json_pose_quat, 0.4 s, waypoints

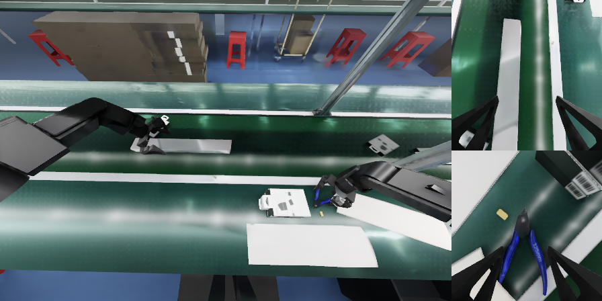R 328 -402 16, -20 26 -94, 77 64 1, 74. L 522 277 138, 0 -58 -82, -100 -1 0, 99. Base. Camera 219 23 590, 51 0 -86, 0 -100 0
{"right": {"position": [0.328, -0.402, 0.016], "rotation": [0.150, -0.417, -0.893, -0.077], "gripper": 0.074}, "left": {"position": [0.522, 0.277, 0.138], "rotation": [0.214, 0.676, -0.672, 0.214], "gripper": 0.099}, "base": [0.000, 0.000, 0.000]}

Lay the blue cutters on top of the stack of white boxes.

{"right": {"position": [0.325, -0.402, 0.014], "rotation": [0.148, -0.417, -0.893, -0.077], "gripper": 0.069}, "left": {"rotation": [0.219, 0.677, -0.668, 0.216], "gripper": 0.100}, "base": [0.000, 0.000, 0.001]}
